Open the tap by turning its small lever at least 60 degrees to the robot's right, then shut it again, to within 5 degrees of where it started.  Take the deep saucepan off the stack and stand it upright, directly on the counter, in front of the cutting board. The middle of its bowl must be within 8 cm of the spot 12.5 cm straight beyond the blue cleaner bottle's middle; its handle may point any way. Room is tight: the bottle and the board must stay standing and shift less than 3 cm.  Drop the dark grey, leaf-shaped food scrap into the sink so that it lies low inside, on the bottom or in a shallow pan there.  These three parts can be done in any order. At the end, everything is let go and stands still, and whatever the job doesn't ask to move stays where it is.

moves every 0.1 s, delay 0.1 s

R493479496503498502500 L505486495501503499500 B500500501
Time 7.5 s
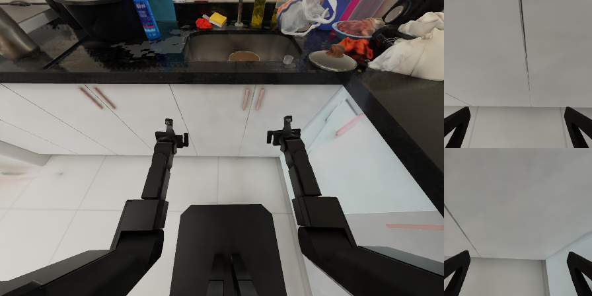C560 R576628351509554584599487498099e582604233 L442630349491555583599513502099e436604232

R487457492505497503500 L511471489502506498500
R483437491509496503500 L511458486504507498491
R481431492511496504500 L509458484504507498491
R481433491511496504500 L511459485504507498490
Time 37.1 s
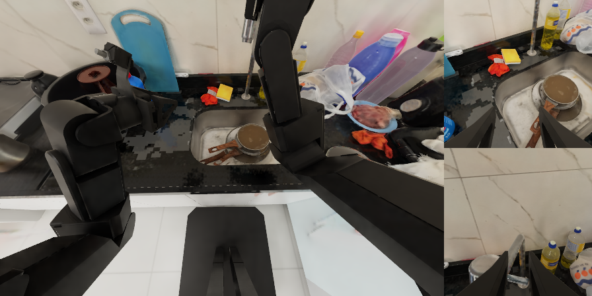C561 R526522360511518598599504488021e559578294 L465558316544540580587501451045e414601238

R504477504505488507507
R509482500506488508508
R514484499507488508505
R514484496508488508506
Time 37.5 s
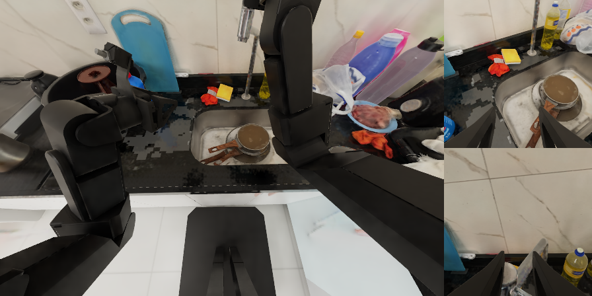C561 R521519364487518597599512511029e561576295 L465558316544540580587501451045e414601238

R514484494508488509500
R513484493507487509506e523504493
R513484494507488508500e523503493
R514484495508489507506
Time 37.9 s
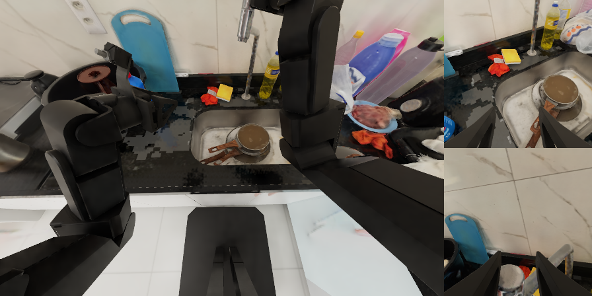C561 R519519365463513592591523534036e567578292 L465558316544540580587501451045e414601238

R512486496507488508500
R513489499506488508506
R515491502505489507500
R515497507503490507506
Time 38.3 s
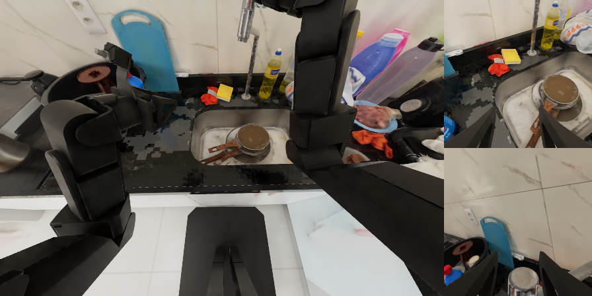C561 R516515362440500580577529557043e572580290 L465558316544540580587501451045e414601238

R514498508502489507500
R514499509502489507506
R514497511502490507500
R513498511502489507506
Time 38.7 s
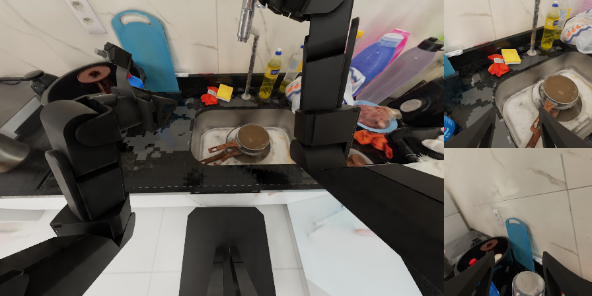C561 R515515362423491564558533575049e575581288 L465558316544540580587501451045e414601238

R512496510502489507500
R515495511501496503500
R516493509
R514490504502504500500
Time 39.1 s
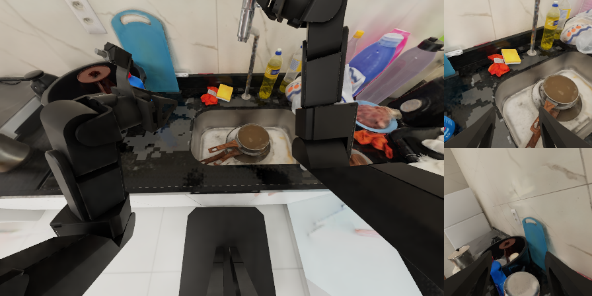C561 R514517364415485551543537582054e576580289 L465558316544540580587501451045e414601238

R513490502503504501500
R513489502503503500500
R513490502502503500500
R510491501502503500500
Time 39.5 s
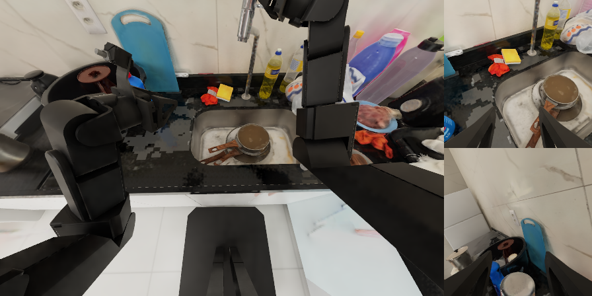C561 R516517364416485552544537582054e577580289 L465558316544540580587501451045e414601238

R505494499
R501495498
R501496498
R501496498
R501497499
R500497498
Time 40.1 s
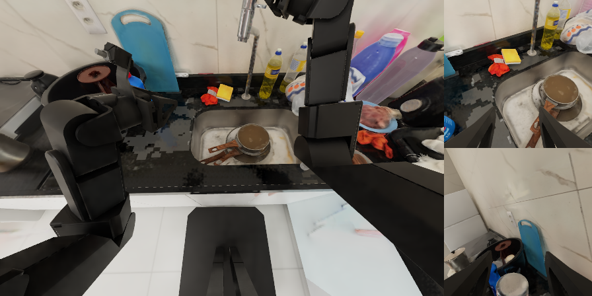C561 R518516365417485553546536581054e577579289 L465558316544540580587501451045e414601238

R500497498
R500497498
R500497498
R500497498
R500497498
R500498498
R500498499
hold
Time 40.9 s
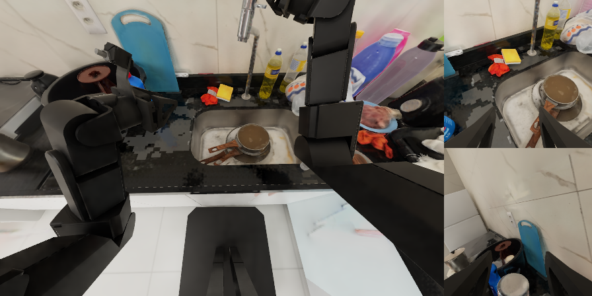C561 R518515365417485553546536581054e578579289 L465558316544540580587501451045e414601238

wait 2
R497505498
R495509496
R493512495
R494512497
R494510497499499500494
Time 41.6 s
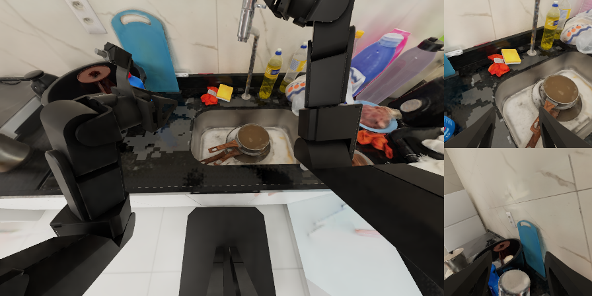C561 R518517364417484554547535581054e578580288 L465558316544540580587501451045e414601238

R493508497500499500494
R492511496
R492513496
R491512496
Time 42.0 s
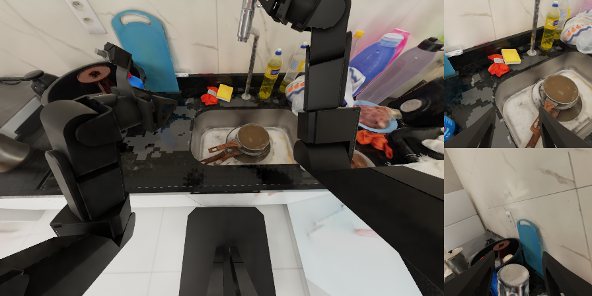C561 R518519363418484555547535581048e578582286 L465558316544540580587501451045e414601238

R491509497
R491506497
R492504497
R492505497
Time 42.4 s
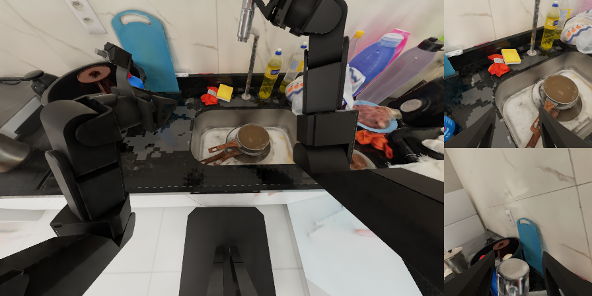C561 R518520363418484555547535581048e577583285 L465558316544540580587501451045e414601238

R492505498
R492505498
R494504499
R497502500
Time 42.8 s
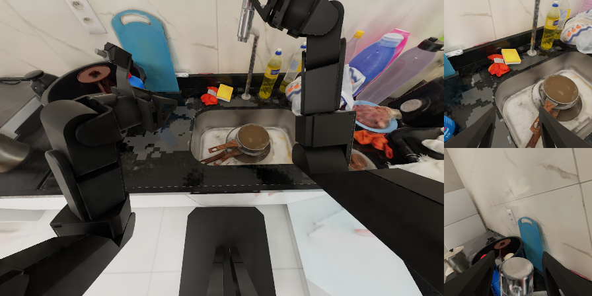C561 R516521362417484554546535581048e577583285 L465558316544540580587501451045e414601238

hold
hold
R498503499499500500494
R496505499499500500494
R496503498500499500476
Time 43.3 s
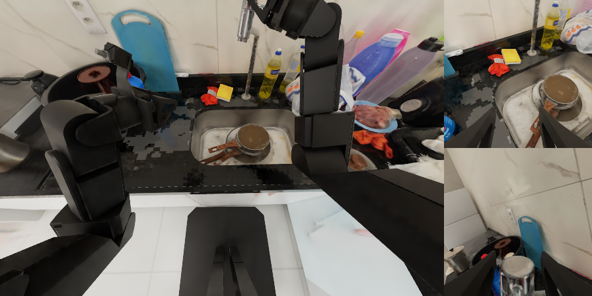C561 R515522362417484554546535581044e576584285 L465558316544540580587501451045e414601238

R498499498500499501480
R500498500500500501489
R501498500500500500489
R500498500500500501488
R501498500
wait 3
R502499499499507498490
R504500499498513495490
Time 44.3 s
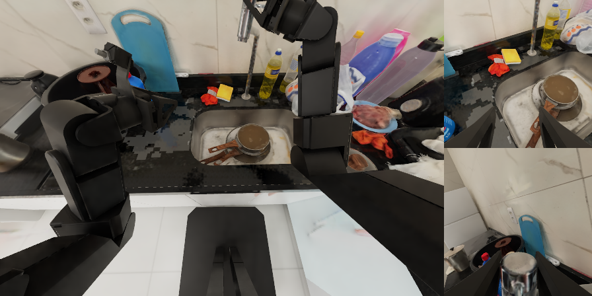C561 R514523362418485555548535580034e576585284 L465558316544540580587501451045e414601238

R504500498498515494490
R506500498498515493490
R507499497498515493490
R507499497498515493490
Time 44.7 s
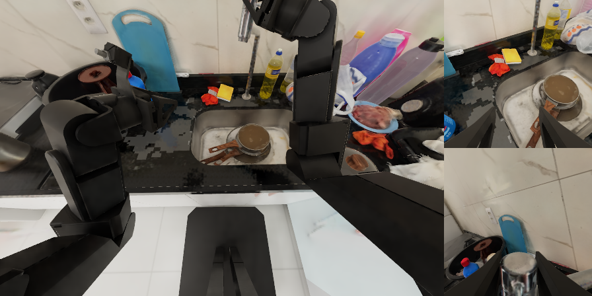C561 R515523362431494572567534566034e572586284 L465558316544540580587501451045e414601238

R507500497498515493490
R507500497498514493490
R507500498498514493490
R506500498498515493490
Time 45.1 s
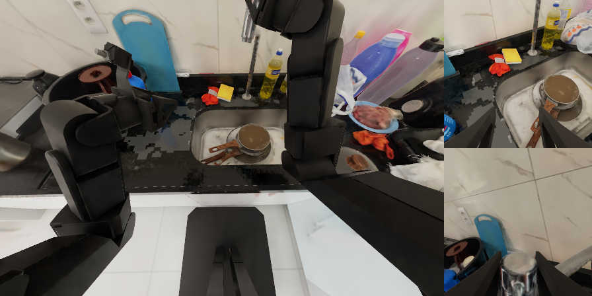C561 R518523362449502586583529548034e569586285 L465558316544540580587501451045e414601238

R505500499498515493490
R505501499498514493490
R506501500497515492490
R506501500497515492490
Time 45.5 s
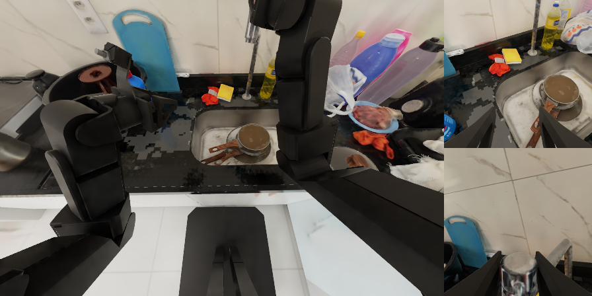C561 R521523361471508595594522527034e565585287 L465558316544540580587501451045e414601238

R504501501497514493490
R504501502497515493490e497488511
R501503503496514494490e496486512
R502503503496514493490
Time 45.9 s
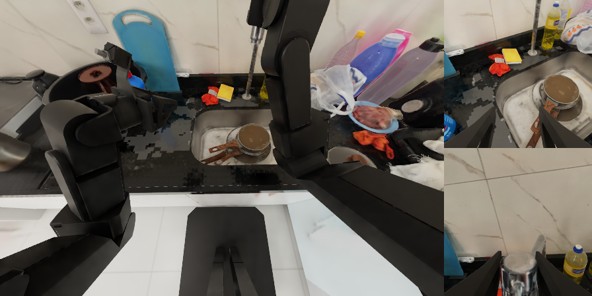C561 R524523360495513599599513504034e562582290 L465558316544540580587501451045e414601238

R503503503496515493490
R502504503496515493490
R502504503496515493490
R502504503496515493490
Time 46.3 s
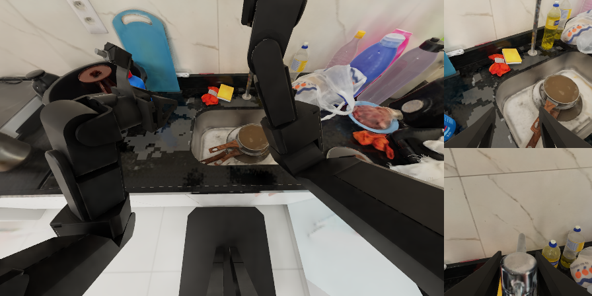C561 R527523360518515597598503481034e558579293 L465558316544540580587501451045e414601238

R499504504497509496490
R498504504498502499490e492500499
R498503504e494501499
R497502503
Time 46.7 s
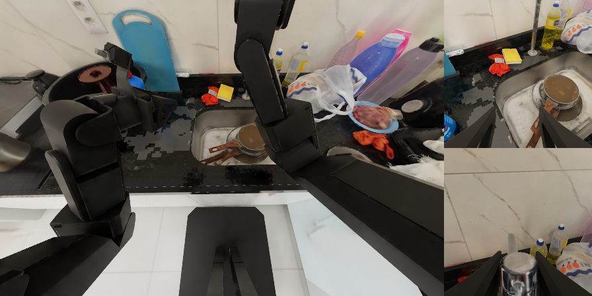C561 R528524360529515595596499471034e555578294 L465558316544540580587501451045e414601238

R499503504
R499503504
R499501503
R499502503
R499503503
R500502502
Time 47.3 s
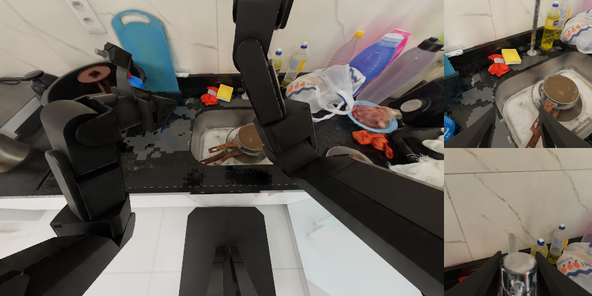C561 R527524360528515595596499472034e554578293 L465558316544540580587501451045e414601238

R500502502
R501502502
R501502502
R501502502
R501502502
R501502502
R501502502499499500490
R501502502499497501490
R501501502
R504500500
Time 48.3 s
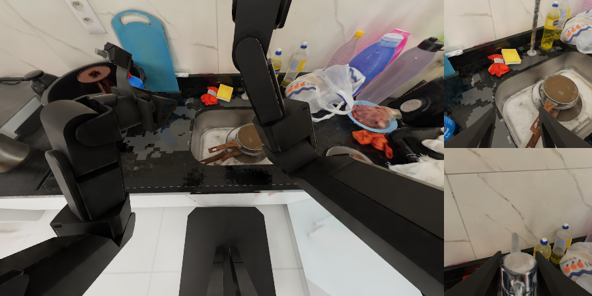C561 R525524360526516595597500474034e553578293 L465558316544540580587501451045e414601238

R505500500500500499534
R505500500500500499534
R506499499501501500526
R505499499501501500507
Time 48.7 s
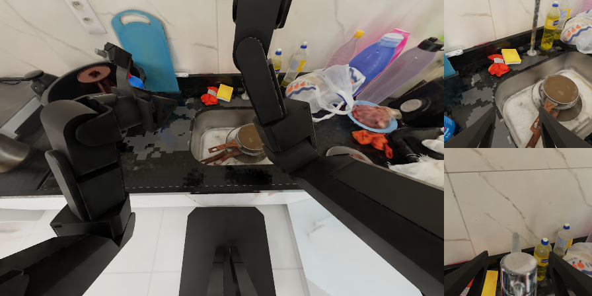C561 R525524361525516595597500474064e554578293 L465558316544540580587501451045e414601238

R503499499
R502498499
R501498498
R500498498
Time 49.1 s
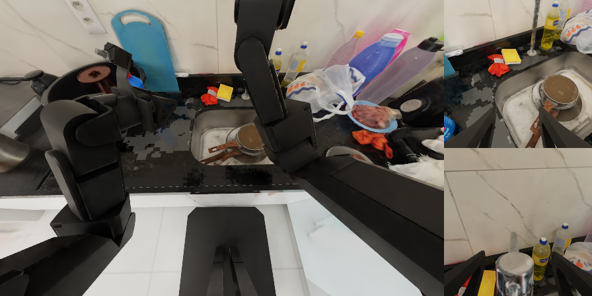C561 R526524361526516595597499474067e555578293 L465558316544540580587501451045e414601238

R498498484502497500500
R497497469504494500500
R497494461507493500500e499521481
R501492459508493500500e500522479
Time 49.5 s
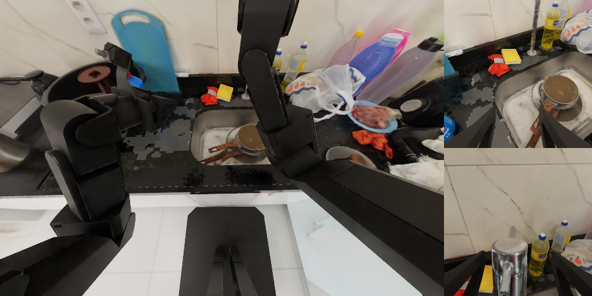C561 R527527356523516596597498477067e556582290 L465558316544540580587501451045e414601238

R507494458507493503500
R509491466506495503500
R521493483504498502500
R529497497501499502500e514507490
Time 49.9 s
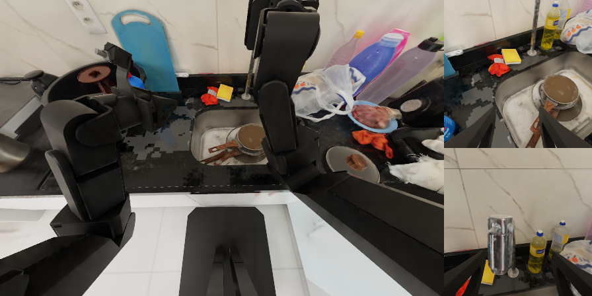C561 R529527344516511598599499484067e559588284 L465558316544540580587501451045e414601238

R540500501499502501500e516508488
R539503502498502503500
R536502505499501502500
R536503507499501501500
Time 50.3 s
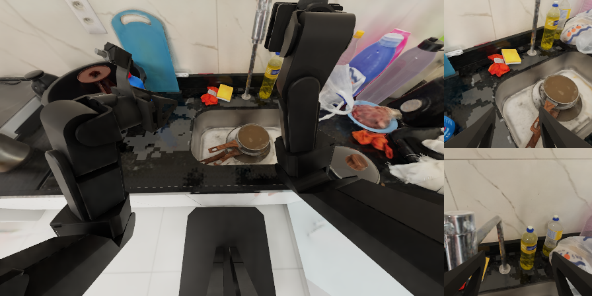C561 R542530347516516597599500483067e566591280 L465558316544540580587501451045e414601238

R528509513498500501493e511505491
R522514520496500501493e503505492
R516522525493499503500
R512526531492499501494
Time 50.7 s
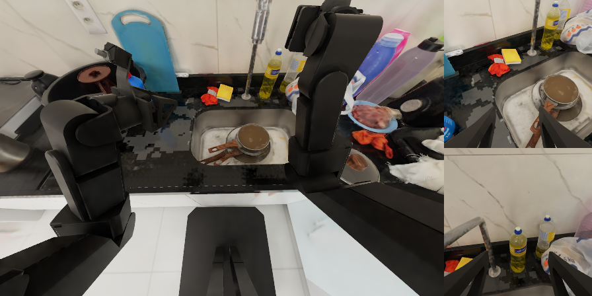C561 R553533352515519597599501485060e573592277 L465558316544540580587501451045e414601238

R513527532491500500494
R512528533491499500500
R509529532492499500493
R508529530492500500493
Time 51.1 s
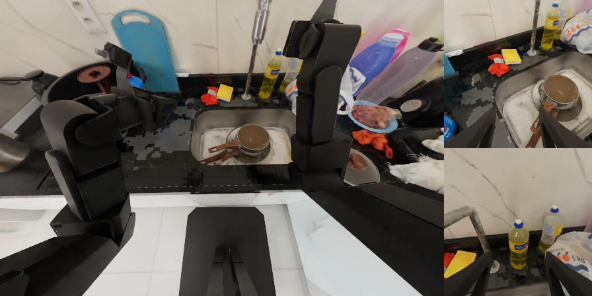C561 R556543363511528595599501488053e575592277 L465558316544540580587501451045e414601238

R505530529492500501500
R501532525492500501495
R497535522492500501495
R493537520492499501500
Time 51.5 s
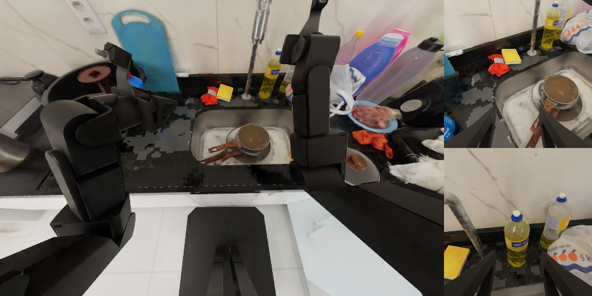C561 R558554373511536593599500488044e576591277 L465558316544540580587501451045e414601238

R486539515492499501500
R482540511492500501500
R479542508492500502500
R477543507493500501494e479507496
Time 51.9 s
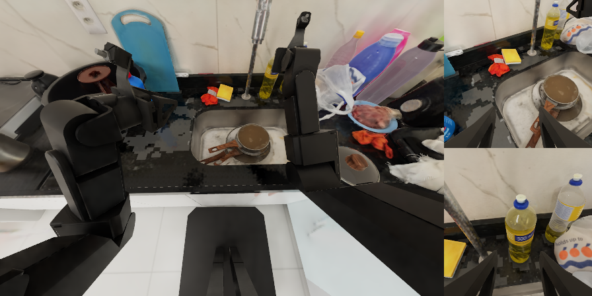C561 R555566378511543590599501488042e573592276 L465558316544540580587501451045e414601238

R476542506493500500494
R474542505492499501500
R474539507493500500500
R473538508494501500500
